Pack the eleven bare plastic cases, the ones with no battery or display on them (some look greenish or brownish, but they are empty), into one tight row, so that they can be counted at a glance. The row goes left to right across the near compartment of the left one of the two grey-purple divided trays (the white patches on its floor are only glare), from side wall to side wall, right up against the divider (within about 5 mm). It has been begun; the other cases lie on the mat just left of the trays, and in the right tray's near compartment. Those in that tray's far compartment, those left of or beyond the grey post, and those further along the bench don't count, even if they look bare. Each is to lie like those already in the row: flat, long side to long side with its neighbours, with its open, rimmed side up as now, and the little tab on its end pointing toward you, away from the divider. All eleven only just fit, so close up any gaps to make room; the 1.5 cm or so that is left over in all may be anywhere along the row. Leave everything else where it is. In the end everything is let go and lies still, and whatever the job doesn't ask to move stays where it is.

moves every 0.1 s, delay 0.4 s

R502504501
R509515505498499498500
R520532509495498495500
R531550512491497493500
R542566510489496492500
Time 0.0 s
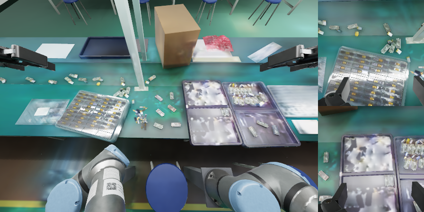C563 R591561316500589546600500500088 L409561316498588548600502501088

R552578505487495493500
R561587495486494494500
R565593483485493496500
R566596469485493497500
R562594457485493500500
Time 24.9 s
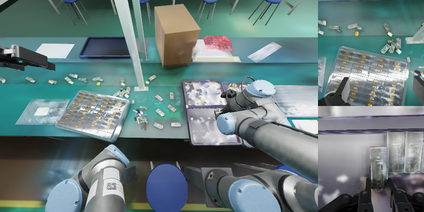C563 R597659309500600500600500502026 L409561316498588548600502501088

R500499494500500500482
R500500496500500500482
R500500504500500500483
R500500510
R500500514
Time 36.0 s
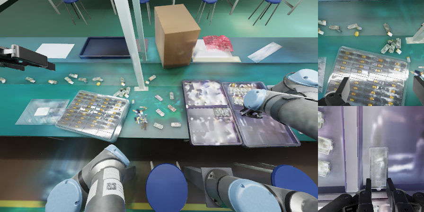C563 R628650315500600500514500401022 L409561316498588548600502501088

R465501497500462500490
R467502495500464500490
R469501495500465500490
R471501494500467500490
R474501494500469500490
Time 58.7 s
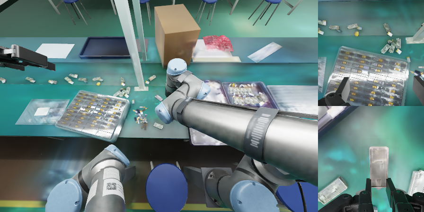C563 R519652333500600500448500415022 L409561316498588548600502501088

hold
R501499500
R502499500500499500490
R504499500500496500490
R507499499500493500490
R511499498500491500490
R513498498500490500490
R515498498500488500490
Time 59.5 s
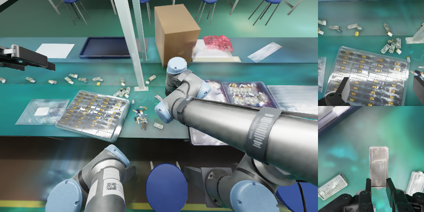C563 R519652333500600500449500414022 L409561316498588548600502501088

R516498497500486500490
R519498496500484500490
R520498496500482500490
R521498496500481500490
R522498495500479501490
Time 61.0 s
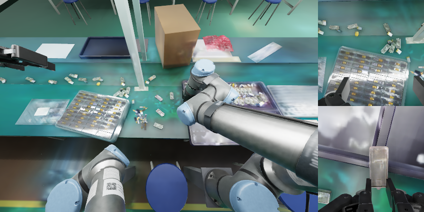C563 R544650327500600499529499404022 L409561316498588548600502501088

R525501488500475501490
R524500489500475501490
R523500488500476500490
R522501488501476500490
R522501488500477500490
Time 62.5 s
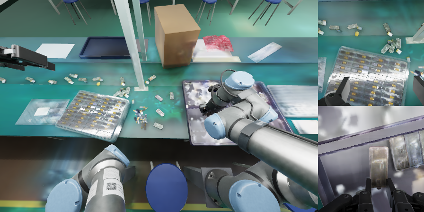C563 R575651312501600499599499485022 L409561316498588548600502501088

R505501496501494500490
R503500497501496500490
R502500499
hold
hold
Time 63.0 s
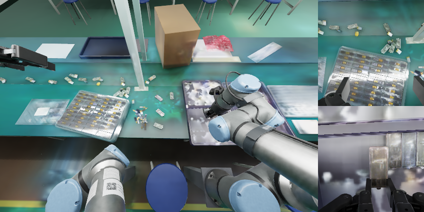C563 R578652309500600499600500500022 L409561316498588548600502501088

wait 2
R500505499
R500509499
R500512500
R499512500
R499512500
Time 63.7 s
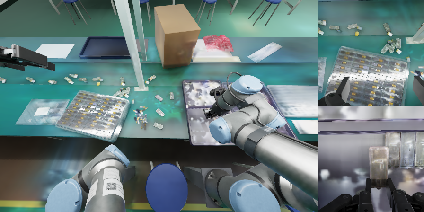C563 R579652309500600500600500503022 L409561316498588548600502501088

R500512499
R502508500
R504505500
R503502500500500500514
R501502500500500500508
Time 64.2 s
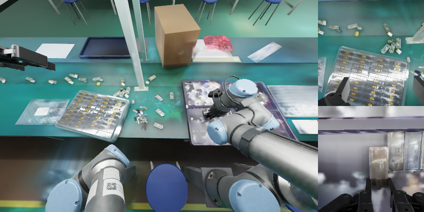C563 R579657309500600500600500503022 L409561316498588548600502501088

R500502496500500500508
R499502493
R499501490
R499500491
R500500494500501500481
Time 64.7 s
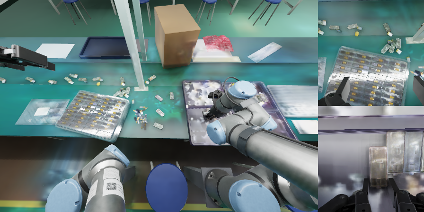C563 R580659309500600500600500503031 L409561316498588548600502501088

R500500497500501500481
R500500504500500500482
R500500509
R500499513
R499499513
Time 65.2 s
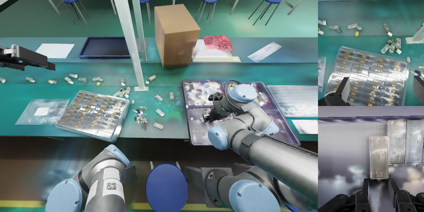C563 R580659306500600500600500502022 L409561316498588548600502501088

R499499509
R499500506
R500500504
R500500504
R500500503
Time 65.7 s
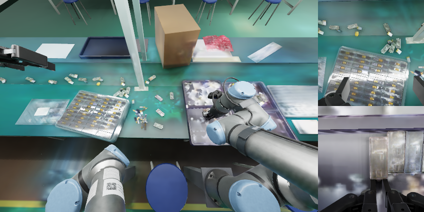C563 R580659309500600500600500503011 L409561316498588548600502501088

R500495500
R500491497
R500486497
R499485498
R499484500500492500527
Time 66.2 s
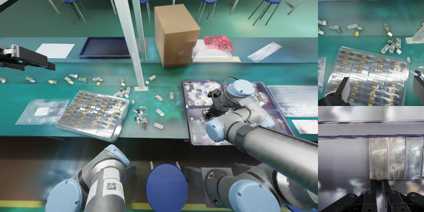C563 R580659311500600500600500503011 L409561316498588548600502501088

R499484500500484500527
R499490501500486500527
R499495501500494500514
hold
hold
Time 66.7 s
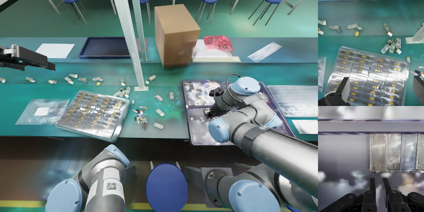C563 R580653310500600500599500511025 L409561316498588548600502501088

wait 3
R499500502500498500500
R498499504500495500500
R496499506500492500500
R494498508500489500500
R493498510500486500500
R492497512500484500500
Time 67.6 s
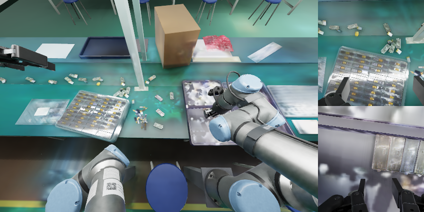C563 R579652310500600500598500518039 L409561316498588548600502501088

R490497513500482500500
R488497515500479500500
R487497516500477500500
R487497518500475500500
R485497519500474500500
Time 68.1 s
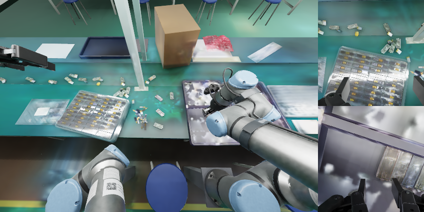C563 R576651314500600500593500537039 L409561316498588548600502501088

R484497520500472500500
R483498520500471500500
R482498520500470500500
R481498521500469500500
R480498522500468500500
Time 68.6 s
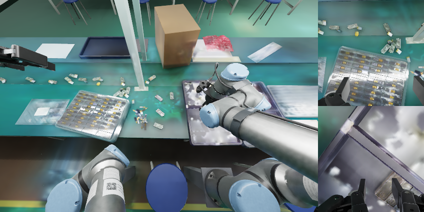C563 R569649323500600500569500572039 L409561316498588548600502501088

R479499522500468500500
R478499521500467500500
R478500521500467500500
R478500521500466500500
R477501521500467500500
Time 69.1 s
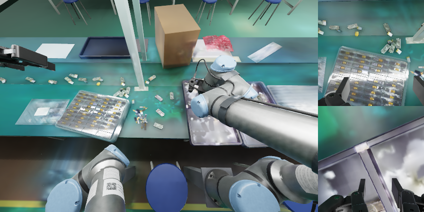C563 R561648333500600500526500596039 L409561316498588548600502501088

R476501520500466500500
R476501520500467500500
R477502519500467500500
R477502518500469500500
R477503517500469500500
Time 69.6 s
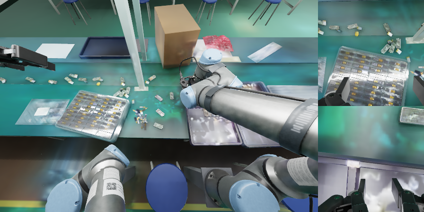C563 R551648342500600500479500598039 L409561316498588548600502501088

R477503516500470500500
R479503515500471499500
R480503514500473499500
R481503514500474500500
R481504512500476500500
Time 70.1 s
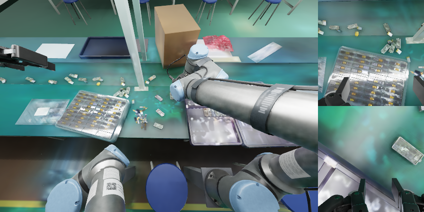C563 R541649350500600500434500575039 L409561316498588548600502501088

R482503511500478500500
R484503509500480500500
R487503509500482500500
R488503507500484500500
R489503506500487500500
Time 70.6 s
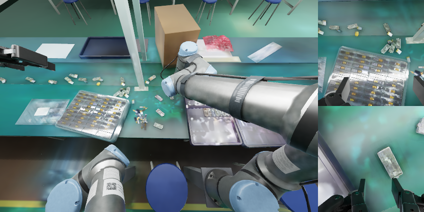C563 R531650357500600500408500539039 L409561316498588548600502501088

R492502505500489500500
R494502503500492500500
R497501502500495500500
hold
hold
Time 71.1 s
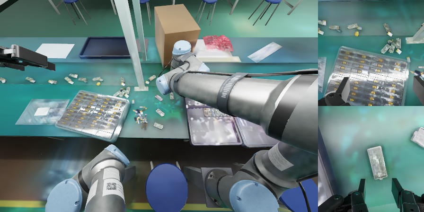C563 R525652360500600500401500515039 L409561316498588548600502501088

hold
hold
hold
R500505500500496500500
R500509501500492500500
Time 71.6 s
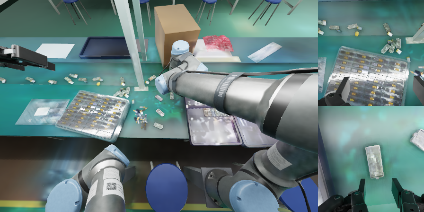C563 R525652361500600500401500511039 L409561316498588548600502501088

R500513501500489500500
R501514500499489499500
R501514499499493499500
R501514500
R500513500
R501514500
R501510499
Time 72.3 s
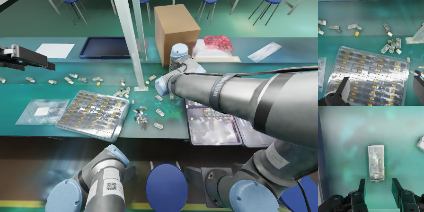C563 R525657361500600499400500497039 L409561316498588548600502501088

R501507500
R501504499500500500469
R501503500500500500469
R501501499500500500470
R501500500500500500485
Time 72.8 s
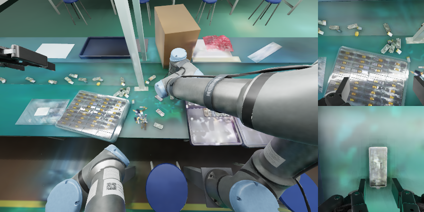C563 R524661361500600499400500497039 L409561316498588548600502501088

R501495499500500500486
R500490499500500500486
R500485500
R499484501
R500484501
R500484500
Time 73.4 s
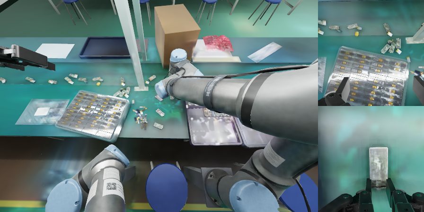C563 R525661361500600499400500497022 L409561316498588548600502501088

R500484500501508500490
R499483500501516500490
R499489501501514500490
R499494501500506500490
hold
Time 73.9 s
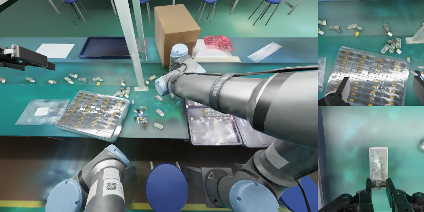C563 R525655361500600499400500498022 L409561316498588548600502501088

hold
hold
hold
R500499499
R501499499500502500490
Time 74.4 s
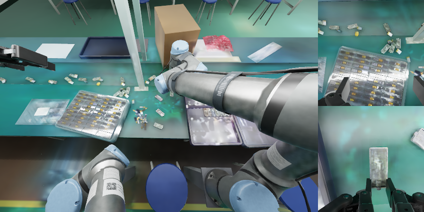C563 R525652361501600500401501511022 L409561316498588548600502501088

R503499498500505500490
R505498496500508500490
R507498494500510500490
R508497493500513501490
R510497493500515501490
R511496492501517500490
R512496491501519500490
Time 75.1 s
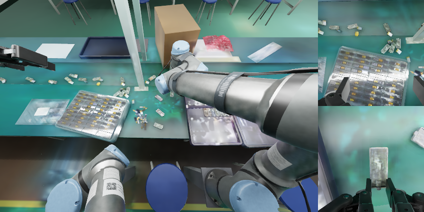C563 R526652360501600500402501518022 L409561316498588548600502501088

R514496489501521500490
R515496488500523500490
R516496487500524500490
R516496487500526500490
R517497485500527500490
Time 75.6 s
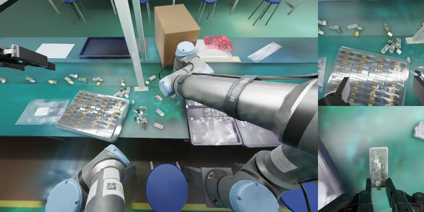C563 R531650356500600500411500545022 L409561316498588548600502501088

R518497484500529500490
R519497483500530500490
R519497483501531500490
R518497482501531500490
R519498482500531500490
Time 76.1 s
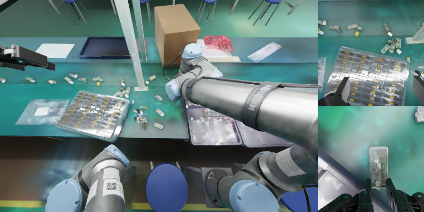C563 R538649350500600500433501574022 L409561316498588548600502501088

R519498481500532500490
R520499481500533500490
R519499480501533500490
R519499480500533500490
R519500479500532500490
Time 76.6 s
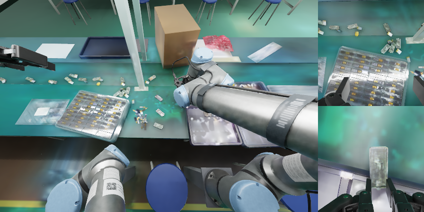C563 R547648341501600500481501598022 L409561316498588548600502501088

R519500479500532500490
R518501479501532500490
R517501480501532500490
R517502480500531500490
R516502481500530500490
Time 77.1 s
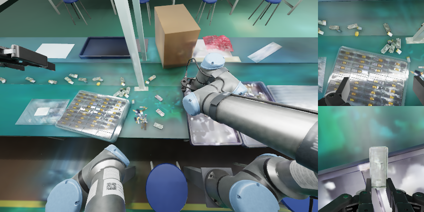C563 R556648332501600499532500595022 L409561316498588548600502501088

R515502481500529501490
R514502481501528500490
R514502482500527500490
R513503483500526500490
R512503484500524500490
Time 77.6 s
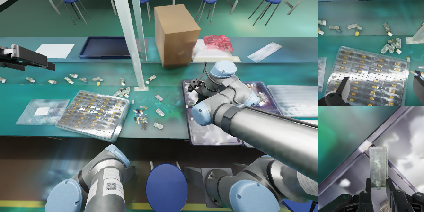C563 R563649323501600500573500568022 L409561316498588548600502501088

R511503484500523500490
R510502486500521500490
R509503487500519500490
R508503489501516500490
R507502490501514500490
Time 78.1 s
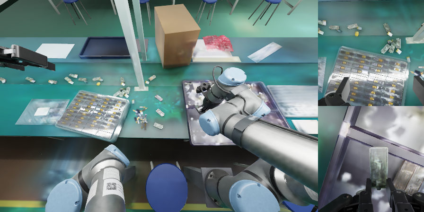C563 R569650315501600500594500534022 L409561316498588548600502501088

R506501492500512500490
R505501494500510500490
R504502495500507500490
R502501497500504500490
hold
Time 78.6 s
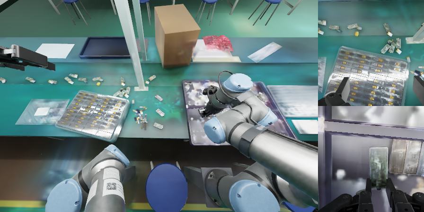C563 R572651310500600500600500509022 L409561316498588548600502501088

hold
hold
hold
hold
R500504500
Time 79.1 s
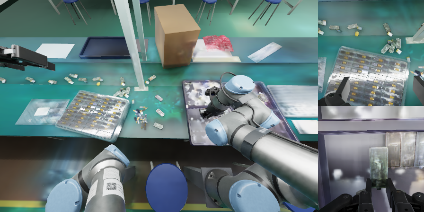C563 R573652309500600500600500503022 L409561316498588548600502501088

R500509500
R500512499
R501513499
R500512499
R500513500
R502509499
R503505499
R503502499500500500514
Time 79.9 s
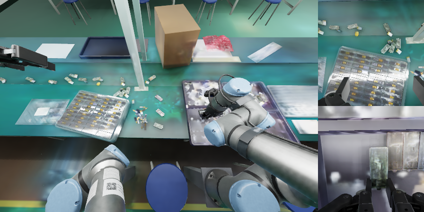C563 R573655309500600500600500502022 L409561316498588548600502501088

R501501500500500500508
R500502496500500500508
R500503492
R500503489
R500501489
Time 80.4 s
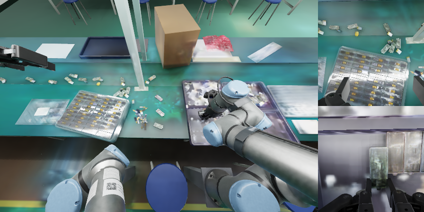C563 R574658309500600500600500502026 L409561316498588548600502501088

R500500493500500500481
R500500496500500500481
R500500504500500500482
R500500509
R499500513
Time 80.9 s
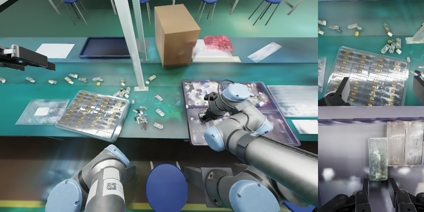C563 R574659306500600500600500502029 L409561316498588548600502501088

R499500512
R500500509
R500500507
R500500505
R499500504
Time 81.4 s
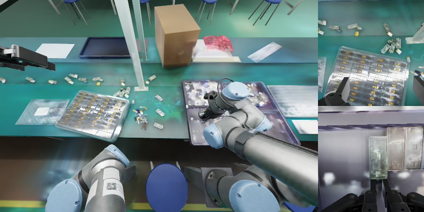C563 R574659309500600500600500502011 L409561316498588548600502501088

R500500502
R500496499
R500492497
R500487496
R499485498
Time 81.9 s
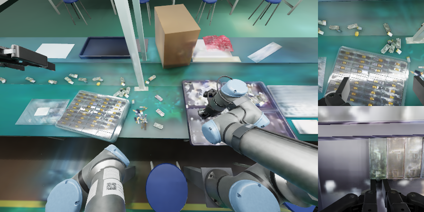C563 R574659311500600500600500502011 L409561316498588548600502501088

R499484499500500500528
R499485500500500500528
R500491500500500500527
R500496501500500500514
hold
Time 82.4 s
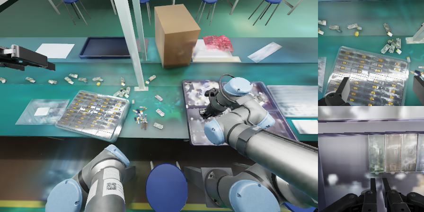C563 R574655310500600500600500502011 L409561316498588548600502501088

hold
hold
hold
R487499505500494500500
R453497518500482500500
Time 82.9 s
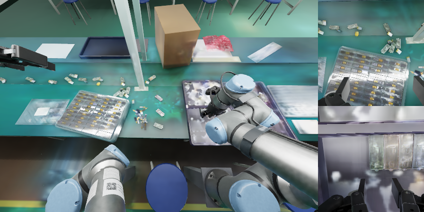C563 R574652310500600499600500502039 L409561316498588548600502501088

R406496528500465500500
R368498527500453500500
R352501512500450500500
R364504496500456500500
R404504489500469500500
R455503492500485500500
R489501498500496500500
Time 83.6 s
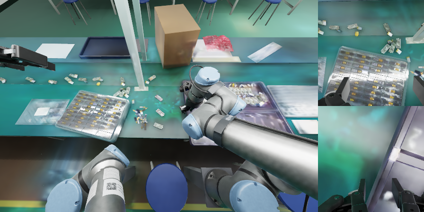C563 R539651318500600500589500545039 L409561316498588548600502501088

hold
hold
hold
hold
R500505500
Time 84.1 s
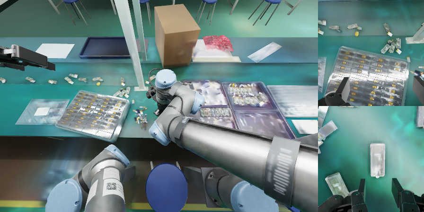C563 R508652316500600500569500573039 L409561316498588548600502501088

R500509501
R500513501
R499513501
R500514500
R500514500
R500514500
R500513500
R500510500
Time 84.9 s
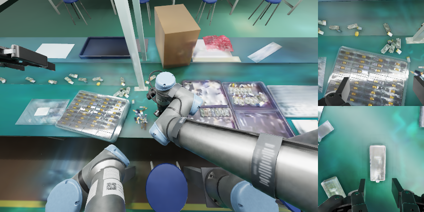C563 R508656317500600500569500573039 L409561316498588548600502501088

R501507499
R500504500500500500469
R501502500500500500469
R500501500500500500470
R500499500500500500485
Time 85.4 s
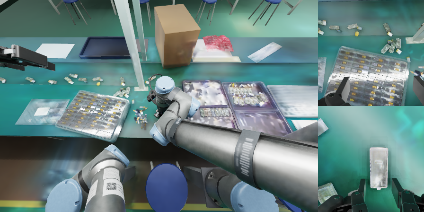C563 R507661317500600500569500573039 L409561316498588548600502501088

R500494500500500500486
R500489500500500500486
R499485500
R499485500
R499485500
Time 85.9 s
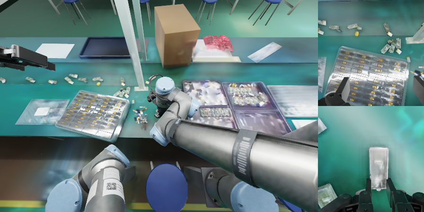C563 R508662317501600500569500573022 L409561316498588548600502501088

R499485500
R499484500
R499484500
R499489500
R499495500
